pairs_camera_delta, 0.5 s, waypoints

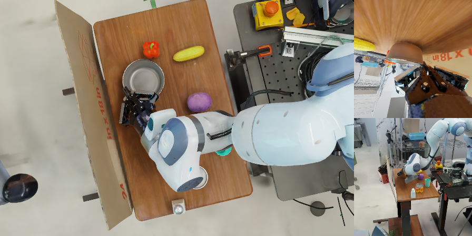R -139 -73 1115, -50 -66 56, -75 66 12, 6. Camera 1156, 0 -7 -100

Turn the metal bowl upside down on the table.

position x=+20 y=-2 z=-25 rotation rx=+11.6 ry=+19.9 rz=-6.8 grip=-6
